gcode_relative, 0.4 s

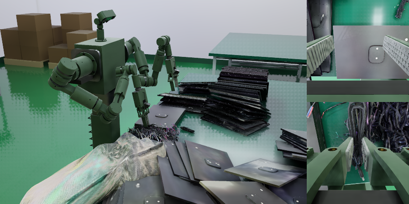R 306 -49 90, 23 -3 -97, -10 -99 1, 14. L 379 315 213, 21 0 -98, 0 -100 0, 82. Camera 944 -1676 871, -32 88 -34, 94 34 0

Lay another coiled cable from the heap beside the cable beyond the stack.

T1 G91 G1 X12.8 Y-0.7 Z23.9 A0.0 B0.0 C0.0 S9.8
T2 G91 G1 X0.0 Y0.0 Z0.0 A0.0 B0.0 C0.0 S85.0
